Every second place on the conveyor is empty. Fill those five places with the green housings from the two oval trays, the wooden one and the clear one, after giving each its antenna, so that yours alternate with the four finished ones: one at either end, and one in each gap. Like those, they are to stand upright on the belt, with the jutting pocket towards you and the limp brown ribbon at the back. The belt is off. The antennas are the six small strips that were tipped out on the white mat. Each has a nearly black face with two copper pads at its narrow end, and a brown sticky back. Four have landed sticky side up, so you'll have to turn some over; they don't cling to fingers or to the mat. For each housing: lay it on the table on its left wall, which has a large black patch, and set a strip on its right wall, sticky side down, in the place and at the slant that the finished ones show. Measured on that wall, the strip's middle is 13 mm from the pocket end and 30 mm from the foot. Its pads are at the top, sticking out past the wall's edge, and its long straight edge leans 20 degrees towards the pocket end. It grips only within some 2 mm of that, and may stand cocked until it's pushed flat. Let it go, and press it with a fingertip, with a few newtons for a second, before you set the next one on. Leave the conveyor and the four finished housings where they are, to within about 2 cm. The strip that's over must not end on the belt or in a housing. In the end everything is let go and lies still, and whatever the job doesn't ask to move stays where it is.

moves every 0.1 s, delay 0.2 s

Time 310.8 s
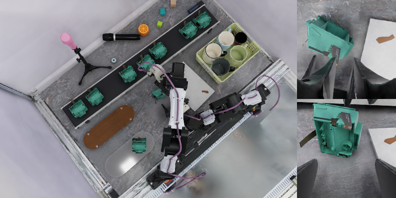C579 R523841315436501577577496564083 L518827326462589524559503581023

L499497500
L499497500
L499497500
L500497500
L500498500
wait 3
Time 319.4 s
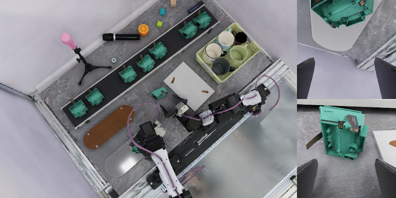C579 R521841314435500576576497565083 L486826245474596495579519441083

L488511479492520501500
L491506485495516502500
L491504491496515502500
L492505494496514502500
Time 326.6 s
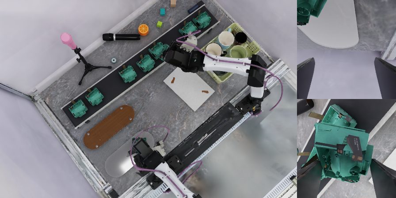C579 R525814369479571567585547477068 L480833232469595492551509414083

R515509529475513503490
R515513528475513502490
R514513527475512503490
R513517524475512504490
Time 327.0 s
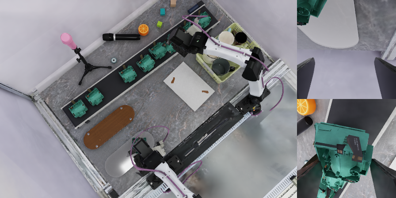C579 R528814381483583553577544454068 L480833232469595492551509414083

R512520522475512504490
R510525514477511504490
R506527506480509503490
R504523499484507502490
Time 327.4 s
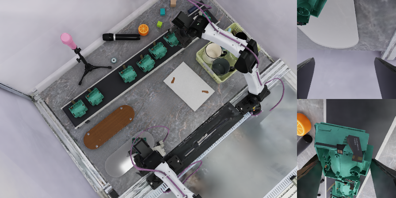C579 R531820393485593534566535434068 L480833232469595492551509414083

R499517495490504502490
R497512495495502502490
R499508498
R500510499
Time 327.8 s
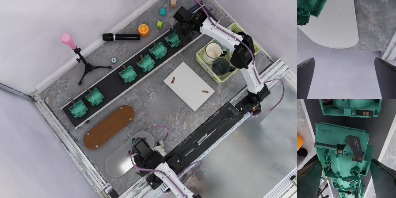C579 R533828394486597520560524424068 L480833232469595492551509414083

R501510500
R501509501
R501508502
R501509502
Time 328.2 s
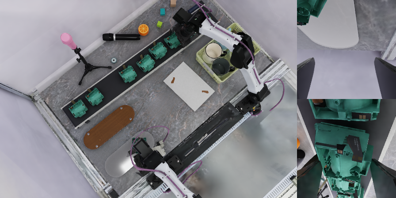C579 R533831394485597518559523423068 L480833232469595492551509414083

R502508501
R502506501
R502504500
R502503500
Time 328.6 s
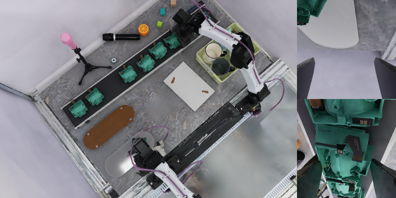C579 R532833394485597519559524423068 L480833232469595492551509414083

R502503500
R503503500
R503503501
R503502500
R503502500
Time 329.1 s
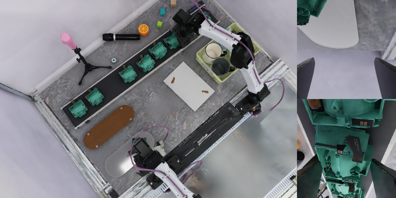C579 R532833394484597519559524423068 L480833232469595492551509414083

R503502500
R503501501
R503501501
R503501500
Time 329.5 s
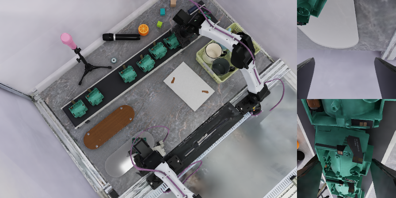C579 R532834394484597519559525423068 L480833232469595492551509414083

R503501500
R503501500501500498516 L499496508500506499500
R503501501501500498516 L498492517500512499500
R503501501501500498515 L502486529500519498500
R500497501 L505480540501524498500
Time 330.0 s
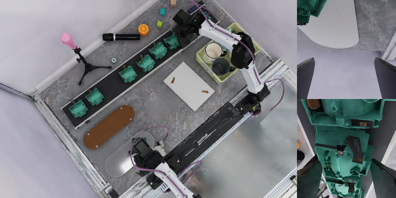C579 R532834394485597519559524423075 L480833232469595492550509414083

R498497500 L514480543502527498500
R498497499 L520485539501526497500
R498497499 L519491525500519497500
R498497499 L520498517499516496500
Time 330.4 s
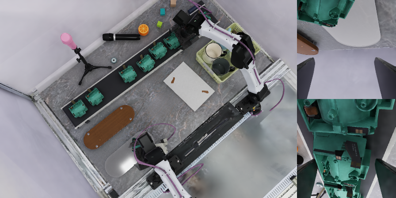C579 R533835394486597520559524423083 L481829243467594500529510405083

R498497499 L519502513500514496500
R498497500 L520504512500514496500
R497496500 L518506509500512496500
R497497500 L513510503500508497500
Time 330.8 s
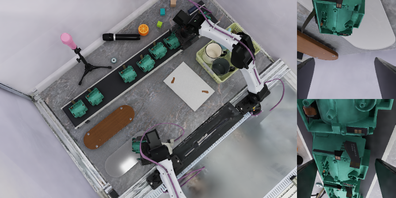C579 R533835394487597520559524423083 L486828249469595505512510401083

R497497500 L508512500499505497500
R498499499 L505512500499503497500
L503511503500503498500
L502510505502504498500
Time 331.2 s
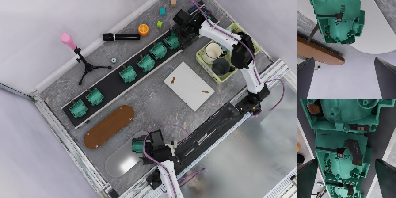C579 R533834395486597520559524423083 L489831250471595506505508400083

L502511506502504498500
L502509506502504498500
L501505506502503498500
L501502506502502498500
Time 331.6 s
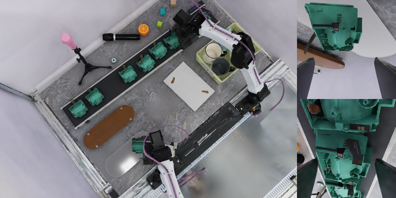C579 R533834395486597520559525423083 L489834249471596506503507400083

L501501505
L502501504
L502501504
L502501503
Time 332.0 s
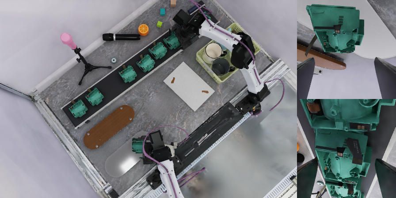C579 R533834394486597520559524423083 L489834250472596507503508400083

L501501502
hold
hold
hold
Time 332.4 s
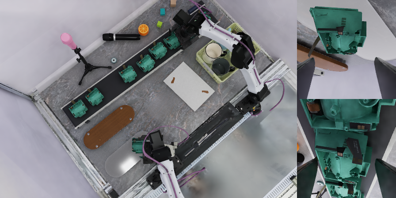C579 R533834394486597520559524423083 L490835251473596509501509400083

hold
L501505501
L502511502501500499500
L500516503
L498517503
L497514504
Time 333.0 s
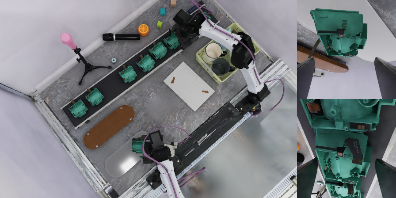C579 R533834394486597520559524423083 L490836251474596509501510400083

L496511505
L496509505
L496509504
L496509503
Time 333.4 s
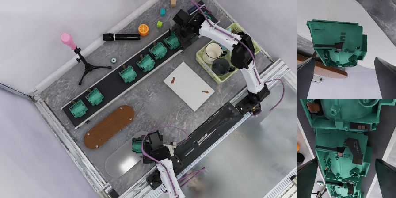C579 R533834394486597520559524423083 L489841251474596509502510401083

L496509503
L497507503
L498504503
L499502502
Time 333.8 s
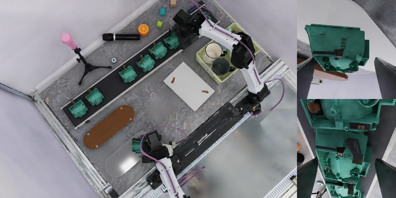C579 R533834394486597520559524423083 L488843252474596510502510401083

hold
hold
hold
hold
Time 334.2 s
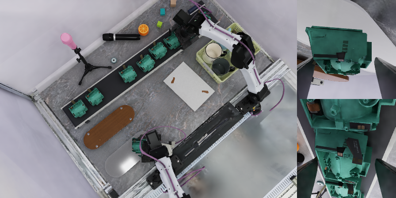C579 R533834394486597520559524423083 L488844252474596510501511401083

L500501499500500500462
L500500500500500500462
L500500500500500500472
L500500500500500500481
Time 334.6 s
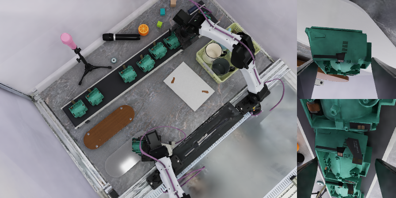C579 R533834394486597520559524423083 L488844252474596510501510401069

L500500500500500500481
L500500500500500500481
L499496503503500501490
L498492505506500502490
R501490499 L498485505505500502490
R502480498 L498478504504500502490
R503468496500498500500 L499471502504498500490
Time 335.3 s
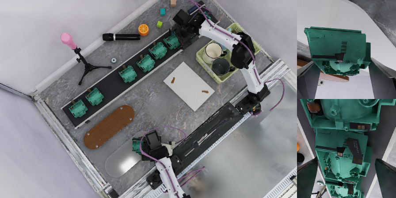C579 R533834394486597520559524423083 L488844252474596512501513401065

R505461494499496499500 L500464503505496498490
R508468491499488497500 L502464507510490495490
R510479489499481494500 L506469509513486491490
R512495486498474492500 L510477511515482488490
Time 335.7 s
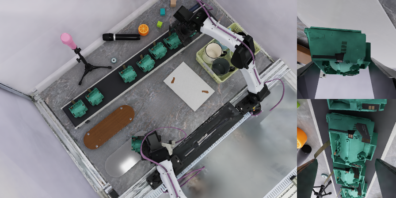C579 R532824395483596522559527424083 L487837254473595517502518402065

R514504485497471490500 L512480514517480486490
R513505485497470491500 L512481519519479485490
R513502486498469493500 L513481523520479485490
R513499486499469494460 L513482526521478485490
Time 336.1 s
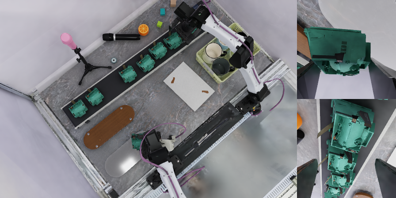C579 R533819393483597519575525439083 L489832257479595525517529406065

R513499487499469495460 L513482530523478486490
R512500488500469495460 L512482533524478486490
R511501488500469495481 L512481536525478487490
R510503488500468496486 L512480537526478487490
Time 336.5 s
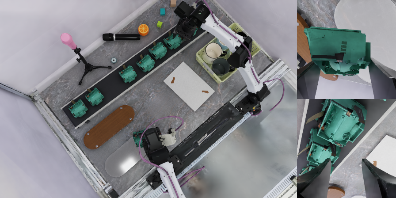C579 R535818389483598514590521462043 L492830261485593535538538416065

R509502487500468496495 L512480538526478486490
R508502486500468497500 L512482537526477486490
R507502486500468497500 L512485536526477485490
R507503484500468498500 L513487536526477485490
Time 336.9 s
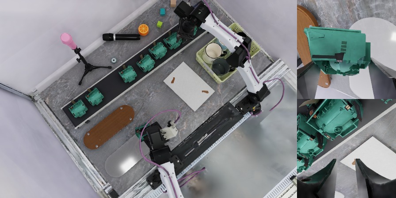C579 R537818387483598509598518488027 L496828269487587548557546432065

R505503484500467498500 L511487535526477485490
R505503484500467498500 L510484536526476486490
R506504483500467498500 L508483537527476486490
R505504484500468499500 L508482538527476487490
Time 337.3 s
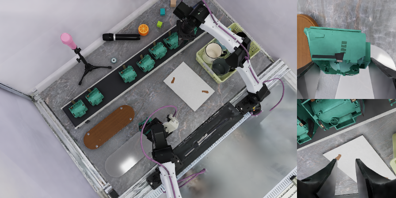C579 R539818384482598506597517515027 L500828276488579560573548452065

R505504485500468500500 L507483537527475486490
R505505484500468499500 L507483538527475486490
R505505484500468500500 L506482538528474486490
R504502484500468501500 L505480538529474486490
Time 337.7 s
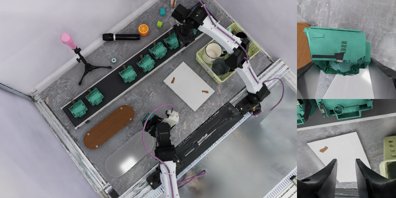C579 R540819380482598501589515542027 L504828283485570570585545473065

R505503483500467501500 L505479538530474486490
R504499485501468503500 L505478538531474485490
R503498485501468503500 L505478539531474485490
R501494485502468506500 L506477538531474485490
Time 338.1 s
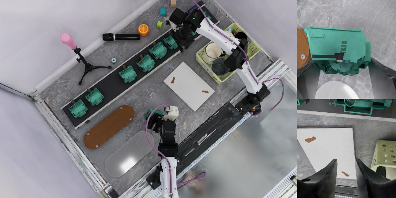C579 R541822376485599495574514565027 L508830290478560577592538497065

R499489487503468508500 L506476538532473485490
R499489486502468508500 L506476537533473484490
R497487487503468509500 L505476536533473484490
R497487488502468510500 L507479540532475485490
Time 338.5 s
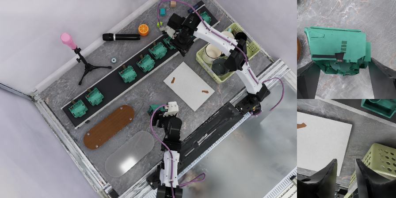C579 R542825372488599490553515583027 L511831298469550581594528519065

R498489487502468510500 L511481545531477486490
R497488487502470510500 L514487549526482489490
R497488488502472510500 L516487552524487490490
R496487490502476510500 L514483549522490492490
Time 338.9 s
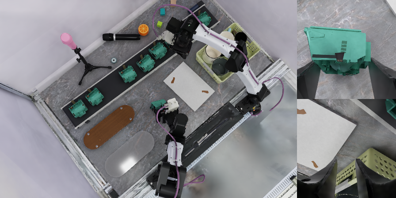C579 R542826369488598486527517595027 L514836305458542580591517539065

R496488489501475510500 L509488536520492493490
R496489489501473510500 L506494525518494494490
R496490487501471511500 L504498516515495495490
R495491485501469511500 L503502511511496496490
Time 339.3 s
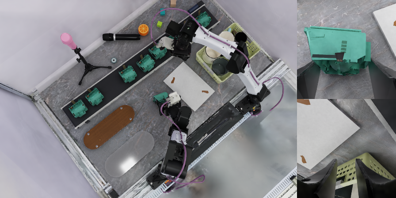C579 R542827367488598483505517598027 L517840315454536581588510546065

R495491485501469512500 L503501506507497497490
R493490486501469513500 L502500503505498497490
R493490487501469513500 L502500501503498498490
R492491487501469513500 L502500500503499498490
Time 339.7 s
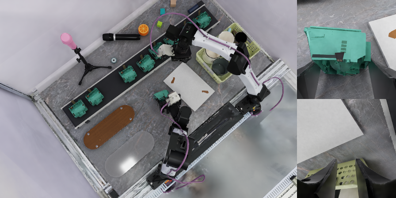C579 R542829364488597479478518596027 L517841319453530583587504548065

R492491487500469513500 L502500500502499498490
R492492486500469513500 L502500500502499498490
R492492486500469514500 L502500501
R492492487500469514500 L502500501
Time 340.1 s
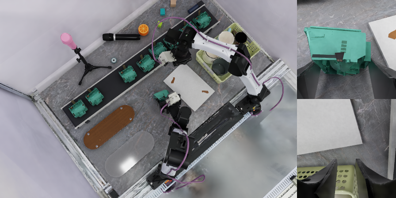C579 R541831361488596476449515585027 L517841319453529583587503549065

R492489489500476512500 L502500501
R491488490499477512500 L502500501
R491489490499477512500 L502500501
R493490490499480511500 L502500501
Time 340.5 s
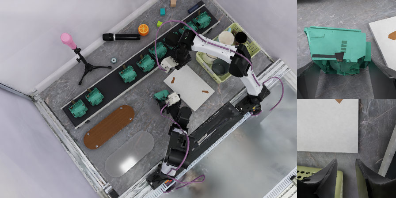C579 R539832359488596473431512571027 L517841319452529583587502550065

R492491490499478511500 L502499501
R491492490498476511500 L502499501
R493490491498480510500 L502499501
R495490491498486508500 L502500501
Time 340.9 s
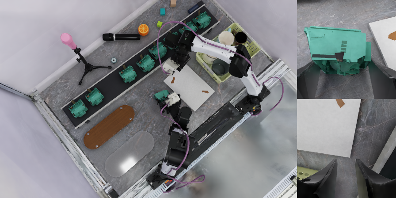C579 R537832359488595471417506555027 L517841319452529583587502550065

R496490492497492506500
R497490492497495505500
R498490492497497505500
R498490493497498505500
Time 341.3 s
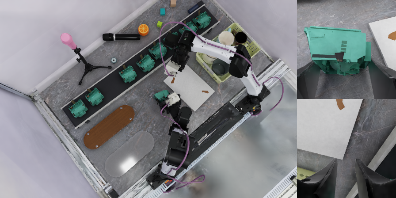C579 R536832358487594470412503547027 L517841319452528583587502550065

R499491493498499504500
R501492495498499503500
R501493497
R500496499
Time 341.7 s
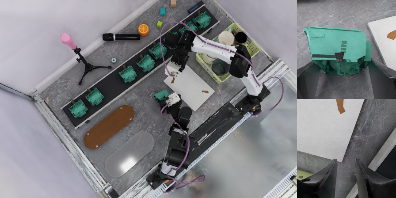C579 R536831357485593467411502545027 L518841319452529583587502550065

hold
R502503500
R502503500
R501502501
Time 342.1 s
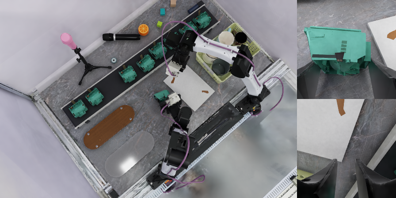C579 R535829356483593466411500545027 L518841319452529583587502550065

hold
hold
hold
hold
